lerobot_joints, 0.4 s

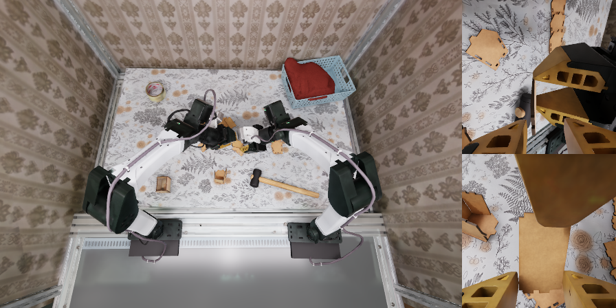R joints 26 107 72 -30 -46 -67, 323 -22 115, -4 77 -64, 98 16 13, 31. L joints -30 97 71 -31 34 -49, 316 20 157, 11 -71 -70, 13 -68 72, 27. Camera 23 21 850, 33 0 -94, 2 -100 1
{"right_j1.pos": 25.5, "right_j2.pos": 106.8, "right_j3.pos": 72.0, "right_j4.pos": -30.3, "right_j5.pos": -45.7, "right_j6.pos": -67.3, "right_grip.pos": 33, "left_j1.pos": -30.5, "left_j2.pos": 97.4, "left_j3.pos": 71.0, "left_j4.pos": -30.9, "left_j5.pos": 34.0, "left_j6.pos": -49.4, "left_grip.pos": 29}

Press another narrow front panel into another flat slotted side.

{"right_j1.pos": 25.5, "right_j2.pos": 106.8, "right_j3.pos": 72.0, "right_j4.pos": -30.3, "right_j5.pos": -45.5, "right_j6.pos": -67.3, "right_grip.pos": 22, "left_j1.pos": -31.2, "left_j2.pos": 98.7, "left_j3.pos": 69.5, "left_j4.pos": -28.3, "left_j5.pos": 32.5, "left_j6.pos": -50.1, "left_grip.pos": 30}
